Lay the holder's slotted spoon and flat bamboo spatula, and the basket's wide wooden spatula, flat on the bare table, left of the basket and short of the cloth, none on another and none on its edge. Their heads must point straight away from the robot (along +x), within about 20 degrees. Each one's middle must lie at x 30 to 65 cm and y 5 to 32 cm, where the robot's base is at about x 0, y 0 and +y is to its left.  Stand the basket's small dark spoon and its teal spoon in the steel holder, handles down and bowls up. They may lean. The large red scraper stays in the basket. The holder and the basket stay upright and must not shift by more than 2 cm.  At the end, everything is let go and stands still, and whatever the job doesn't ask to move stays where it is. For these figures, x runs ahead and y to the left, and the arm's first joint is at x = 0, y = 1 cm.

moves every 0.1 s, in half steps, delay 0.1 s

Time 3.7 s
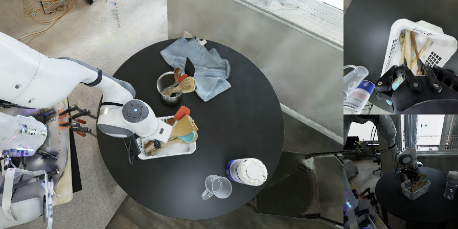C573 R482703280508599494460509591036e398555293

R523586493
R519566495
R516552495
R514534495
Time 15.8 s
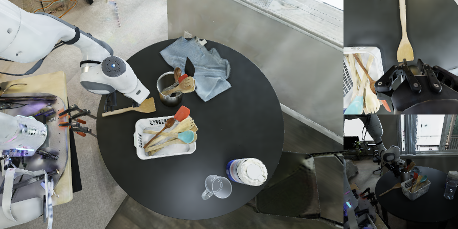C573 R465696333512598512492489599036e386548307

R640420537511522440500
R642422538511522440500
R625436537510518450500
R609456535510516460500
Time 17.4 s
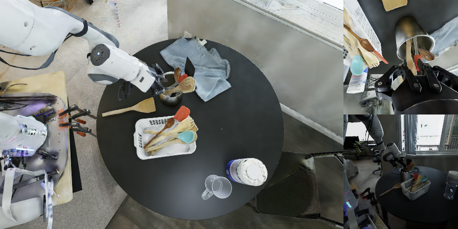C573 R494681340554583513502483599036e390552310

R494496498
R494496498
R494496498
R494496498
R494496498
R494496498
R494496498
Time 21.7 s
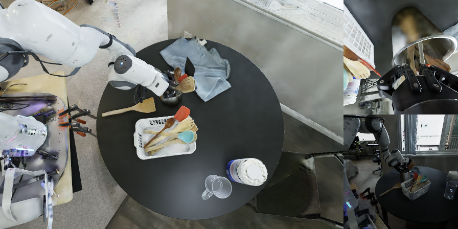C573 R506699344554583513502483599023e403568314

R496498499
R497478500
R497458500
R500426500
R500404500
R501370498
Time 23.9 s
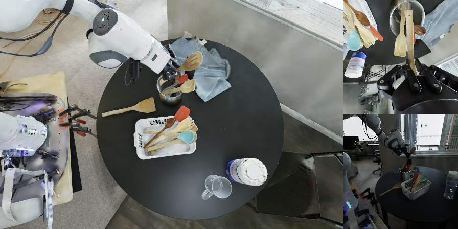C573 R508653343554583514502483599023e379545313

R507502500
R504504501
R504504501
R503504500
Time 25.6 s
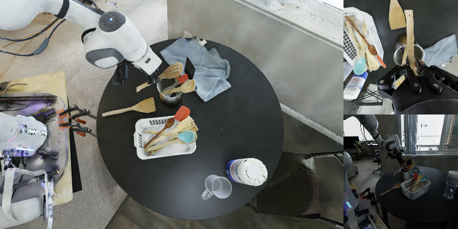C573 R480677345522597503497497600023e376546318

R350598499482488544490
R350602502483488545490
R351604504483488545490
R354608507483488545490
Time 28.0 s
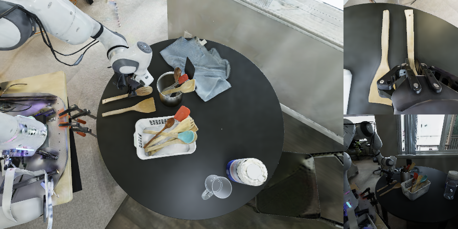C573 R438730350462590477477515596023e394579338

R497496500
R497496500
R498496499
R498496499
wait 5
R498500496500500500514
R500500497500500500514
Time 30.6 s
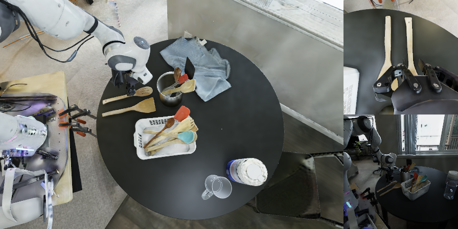C573 R442717350468593483481512597045e389568333

R625386462520514437518
R633392461521514436509
R636396463521516436514
R638398467523516434506
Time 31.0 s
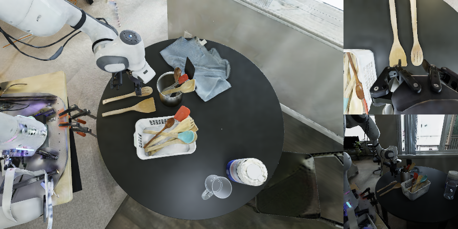C573 R462701345499600495491505600064e384556325

R641400470524516435509
R644400469524516435500
R646400470524514435500
R648400474524512435500
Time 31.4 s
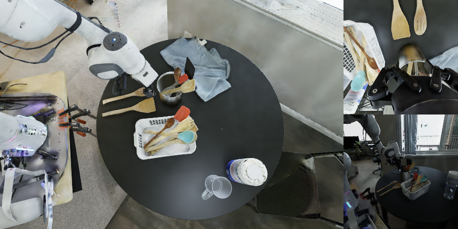C573 R485686340533594506501493600074e384551317

R647400476524512435500
R648400474524512435500
R631416480521510446500
R616434483517508455500
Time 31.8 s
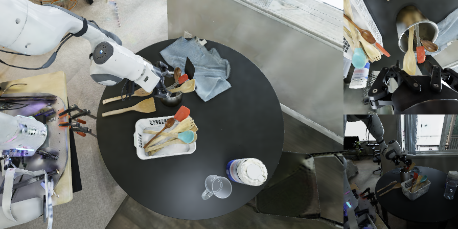C573 R504671336562578513505480598074e390551308

R584468496509504472500
R555494507505502484500
R533508515503500492500
R525510519502498494500
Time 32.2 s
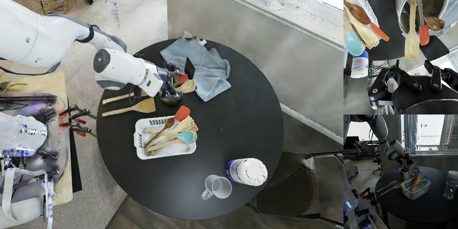C573 R512666333570570514505476597074e394553303

R522508514
R523508510
R521510506
R515508504
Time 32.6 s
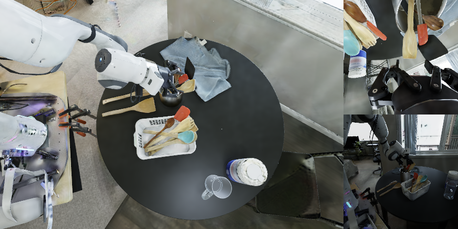C573 R514666335571569515503476597074e395554303

R509506502
hold
hold
R497496500
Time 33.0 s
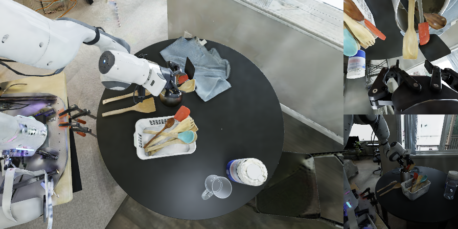C573 R515668335571569515503475597074e397556303

R496496499
R496496499
R494496498
R494496498
R494496498
R494496498
R494496498
R513516503500502503500
R532534507499502504500
R547550511
R562562512
R560562513
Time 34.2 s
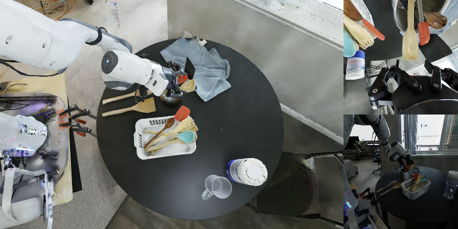C573 R518670336570569515504475597074e399558303

R555558514
R543544513
R532530511
R521520509
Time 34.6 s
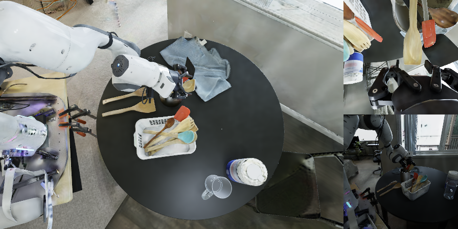C573 R523675337570569515505474596074e403564305

R515516507
R512514507
R509514504
R508512503
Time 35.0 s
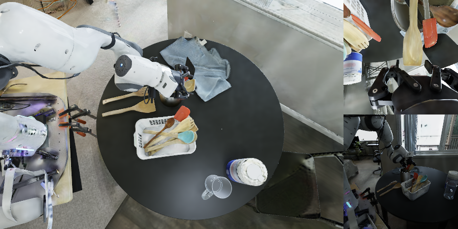C573 R525676337570570515504475597074e404565306

R503508500
R501504498
hold
hold
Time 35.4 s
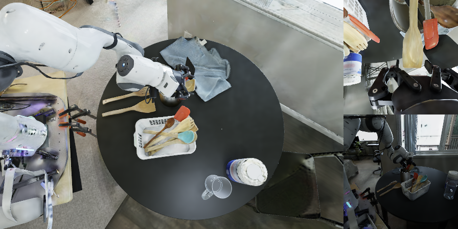C573 R525678338570570514505475597074e405567307

R498498499
hold
hold
hold
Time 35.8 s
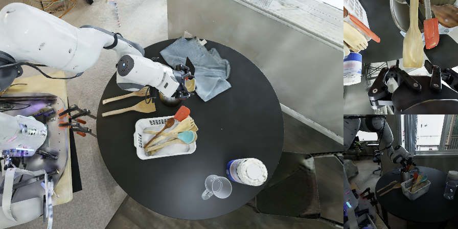C573 R525678337570570514505475597074e405567307

hold
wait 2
R497498500500502500460
R497498500500502500460
R497498500500500500460
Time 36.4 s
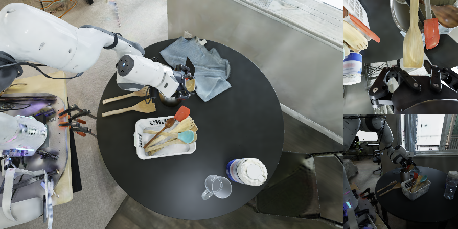C573 R525678337570570514505475597059e405567307

R498496499500500500460
R498496499500500500460
R498498499500500500460
R498498499500500500460
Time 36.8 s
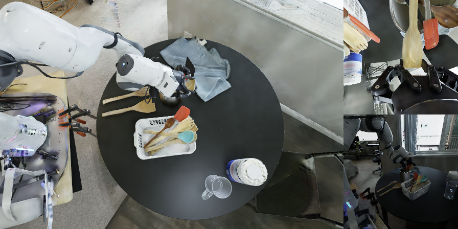C573 R525678338570570514505475597055e404567307

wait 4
R498476499
R498456499
R498426499
R497404498
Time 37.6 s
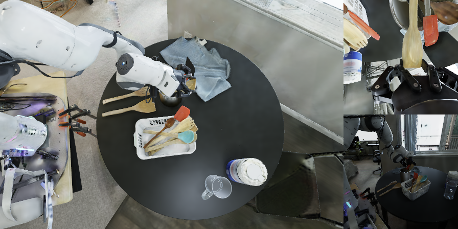C573 R527673337571569514505476597055e402564308

R494374498
R492352497
R492340497
R491336496
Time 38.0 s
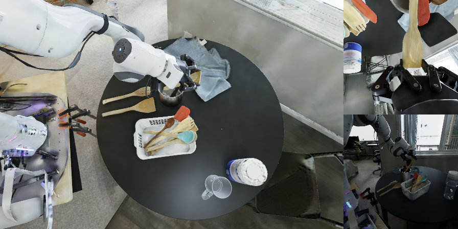C573 R529652337571569514505475597055e394555309

R488366496
R487396497
R487446500
R490484503
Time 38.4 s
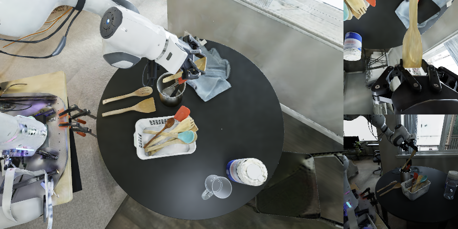C573 R529631336571569515505475597055e384547309

R492508504
R496514505
R498512506
R501508506
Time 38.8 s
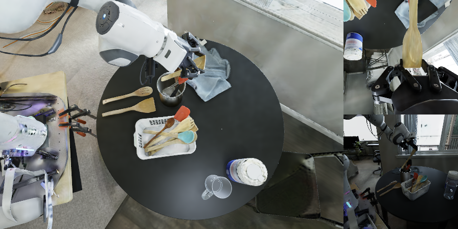C573 R528632336570570514505475597055e382546309

R501506506
R502504504
R504504501
R506502499
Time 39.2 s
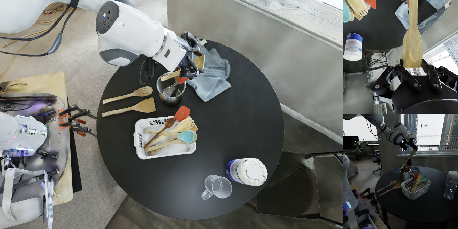C573 R527632337570570514505475597055e382546309

R506502499
R506500499
R506500499
R504498501
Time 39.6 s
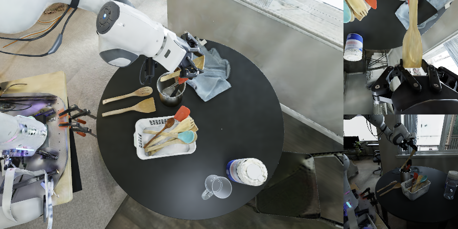C573 R527633336570570514505476597055e382546310

R504498501
R504498501
R503498502
hold
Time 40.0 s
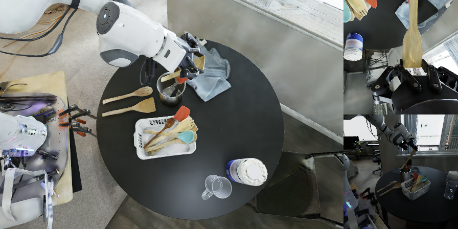C573 R528633336570570514505476597055e382546310

hold
R484516518497496508490
R466534535495490516490
R437566560491484531490
R412590576487478543490
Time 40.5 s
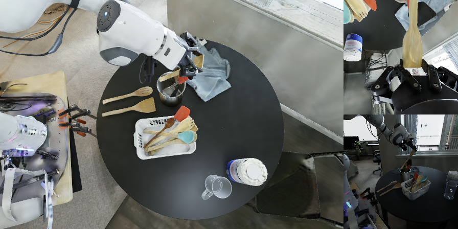C573 R524636341566574515503478597055e382547311

R398604584484476548490
R392612586482474549490
R395618581484474548490
R401620580484476548490
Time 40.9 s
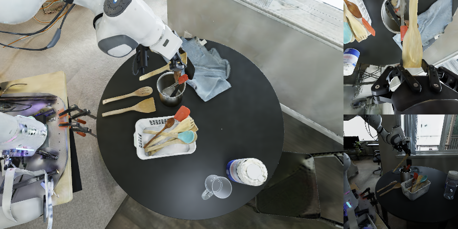C573 R509652354544589515494486599055e381548315

R408626578485476546490
R414628580486476545490
R418634578487476543490
R422638576487476543490
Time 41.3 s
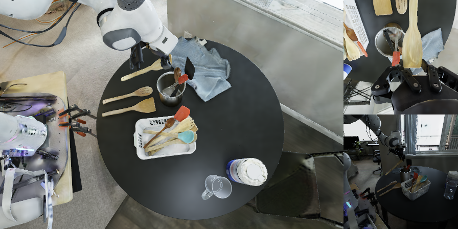C573 R494671365521597512486491599055e384554321

R426642574488476542490
R430644572490476540490
R434646570491476538490
R437646570491476538490
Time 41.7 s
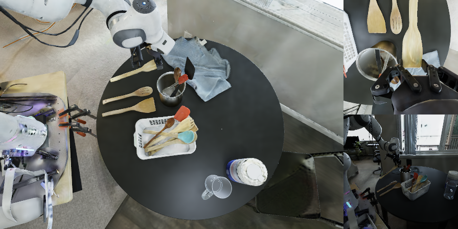C573 R481693376501600506478495597055e390566329

R439646569492476540490
R441646571492478540490
R465636559496482532490
R491626548499486524490
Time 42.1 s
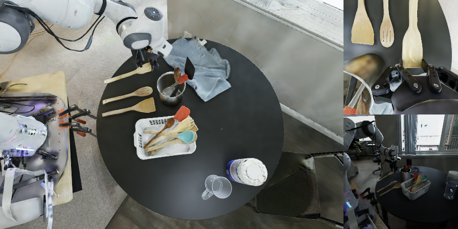C573 R471715385484599498469496595055e396582336

R513602533502490517490
R524582521504494511490
R522556514506496509490
R516538512506498509490
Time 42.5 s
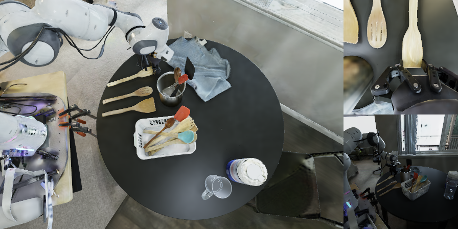C573 R472730387481598496467497594055e401598338

R506516512506498509490
R502502511505498506490
R496494509505498506490
R492492507504498508490
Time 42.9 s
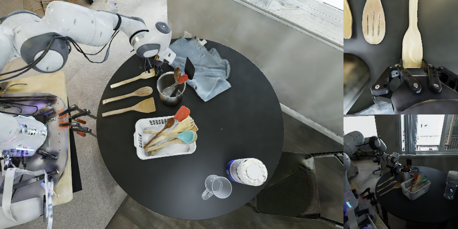C573 R474733388481598497466496594055e402604338

R491492506504498508490
R491494506504498508490
R493494502505498506490
R497496500504498505490
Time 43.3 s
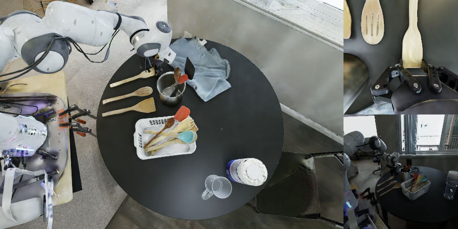C573 R473732389479598498466495594055e403604337

hold
hold
hold
R498502503
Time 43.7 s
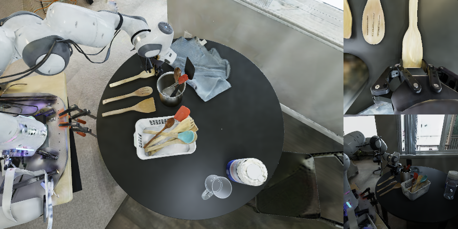C573 R473732389477597499466493594055e403604336

hold
hold
hold
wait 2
R501500498498500499515
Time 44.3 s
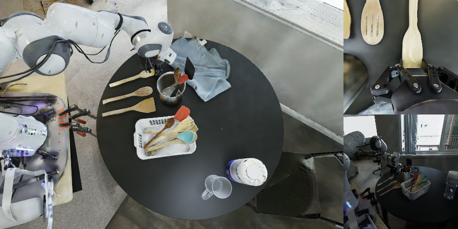C573 R473732389477597499466493594055e403604336

R501500498498500499515
R501500498498500499515
R500500500498500499508
hold
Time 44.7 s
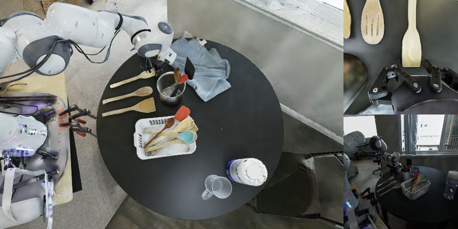C573 R473732389477597499465493594070e403604336

hold
hold
R501500496
R501500496
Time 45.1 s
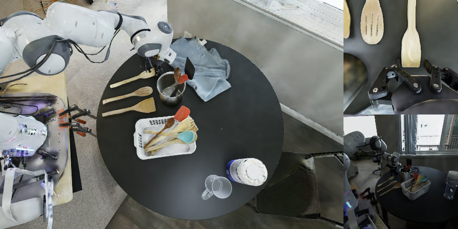C573 R473732389477597499465493593070e403604337

hold
hold
R491474496
R482448494
R463420472500500500491
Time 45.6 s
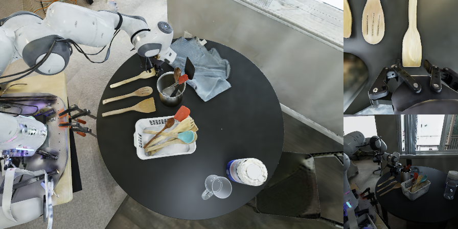C573 R473731389478597498465494593070e402601337

R444398452500498500491
R419402408498496499473
R399412372497492498479
R404424339497488498470
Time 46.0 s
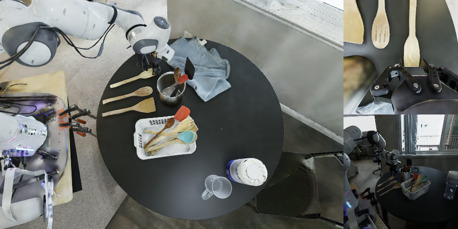C573 R469721382479598497465495593047e400588335

R413430320495484496480
R454430316496482495489
R492426326499482494500
R525424338499482494500
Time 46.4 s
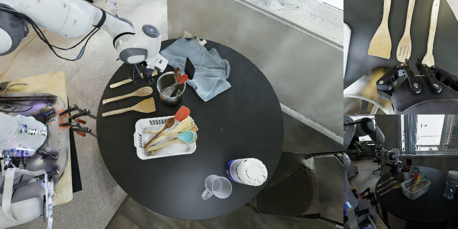C573 R465713356482598490459501591026e396571329

R545426346500482493500
R557432352500482493500
R561436358500482493500
R563440362500480493500
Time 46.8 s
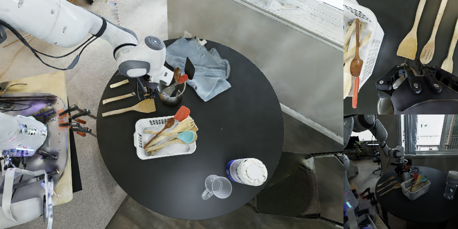C573 R475704332486598486453505588026e396564320

R564440363500480493500
R564440367499480494500
R567440370499480494500
R559448394501482496500
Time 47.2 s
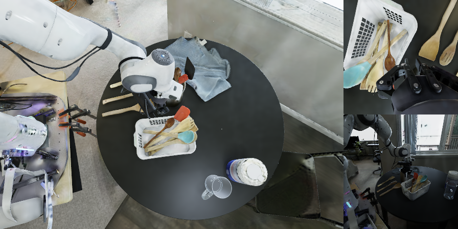C573 R486696309490598482447510584026e398561313

R550456415502484497500
R530472455504488498500
R512482484503492500500
R502488504504494501500
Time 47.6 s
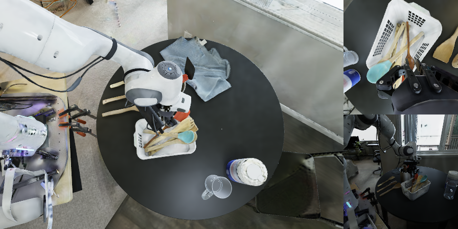C573 R493692298493598482444511582026e399561308

R497490510503494502500
R497490510503494502500
R497490510503494502500
R497492510
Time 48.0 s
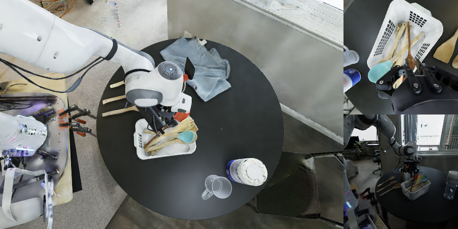C573 R493692298493598482442511581026e399561308

R497492508
R498494503
R498496499
R498500496
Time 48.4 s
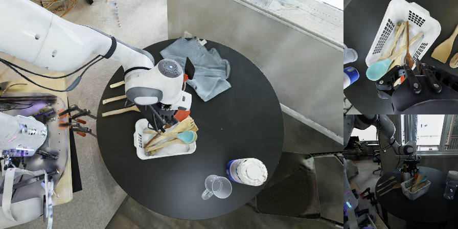C573 R492691299493598483441510580026e399560308

R498502496
hold
hold
hold
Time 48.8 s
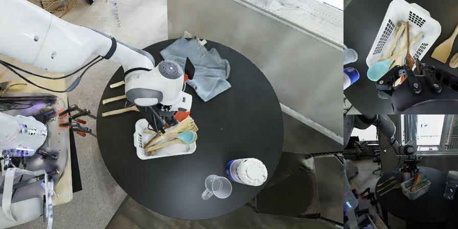C573 R492691299492598483441509580026e399560307

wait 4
R496526495
R494552491
R495580486
R499602482
R503602482
